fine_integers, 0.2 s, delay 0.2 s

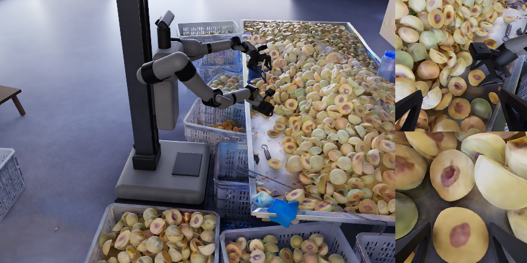R 551 230 432, 43 48 -77, 74 -67 0, 66. L 523 377 626, 47 -75 -47, -84 -54 1, 88. Base. Camera 349 -1501 1461, -9 82 -56, 99 11 0
55138,22997,43241,-24833,-11048,-8957,6624,52261,37655,62585,20462,-11128,12255,8786,0,0,0

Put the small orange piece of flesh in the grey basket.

55067,23180,43346,-24798,-11035,-8924,7624,52275,37695,62516,20530,-11194,12228,8980,0,0,-6
